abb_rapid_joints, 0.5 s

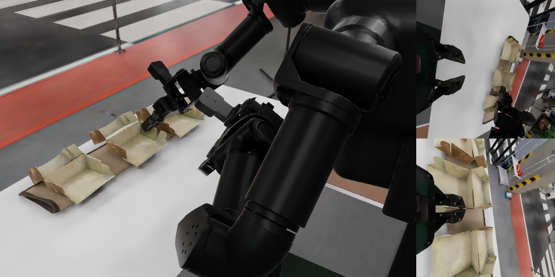R joints 95 -157 -57 -76 -136 -11 -37, 640 -97 65, 65 5 -75, -10 -98 -15, 2. L joints -15 47 -59 -143 86 10 82, 322 55 144, 63 -16 -76, 6 -97 25, 40. Camera -95 757 737, 43 -73 -54, -86 -51 0
T_ROB_R: MoveAbsJ [95.1,-157.4,-57.3,-76.0,-136.1,-10.8,-37.4], vmax, fine, tool0;
T_ROB_R: g_MoveTo 2.0;
T_ROB_L: MoveAbsJ [-14.6,47.2,-58.7,-143.2,85.8,9.7,81.5], vmax, fine, tool0;
T_ROB_L: g_MoveTo 39.7;

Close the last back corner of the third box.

T_ROB_R: MoveAbsJ [96.4,-158.8,-57.4,-72.8,-136.1,-10.4,-35.7], vmax, fine, tool0;
T_ROB_R: g_MoveTo 0.0;
T_ROB_L: g_MoveTo 40.4;
